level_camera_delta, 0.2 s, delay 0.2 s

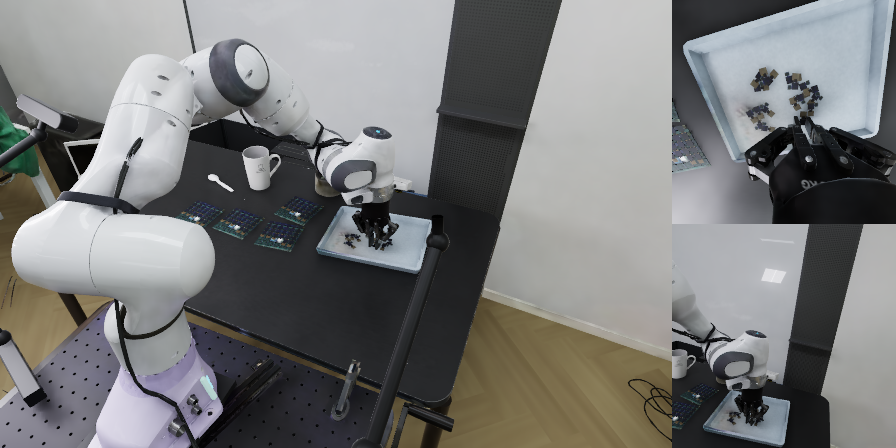R 95 833 939, 1 100 1, 86 -1 -51, 16. Camera 862, -1 63 78, 100 1 0

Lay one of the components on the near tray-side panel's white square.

R439471504498424501484
